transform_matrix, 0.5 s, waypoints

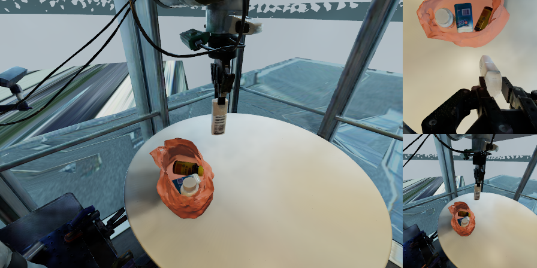R 587 -93 298, 0 1 -100, 59 81 1, 29. Camera 159 -394 505, 64 55 -54, 66 -75 0
matrix: -0.805 0.593 0.002 0.587 0.593 0.805 0.008 -0.093 0.003 0.008 -1.000 0.298; gripper: 0.029

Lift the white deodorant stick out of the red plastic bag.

matrix: -0.805 0.593 0.002 0.634 0.593 0.805 0.003 -0.119 0.000 0.004 -1.000 0.240; gripper: 0.000
